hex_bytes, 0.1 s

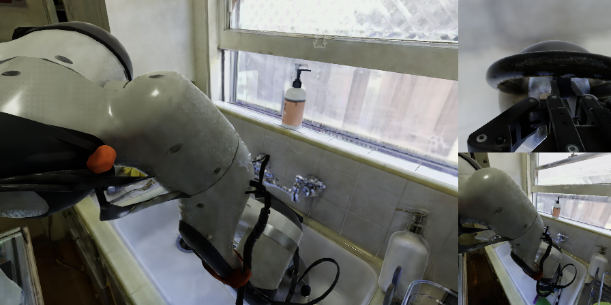R 153 586 499, 47 82 34, 56 3 -83, 15. Camera 575, 1 46 89, 100 -2 0

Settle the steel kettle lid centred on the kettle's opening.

7EF7FB8057FC8007F7F59
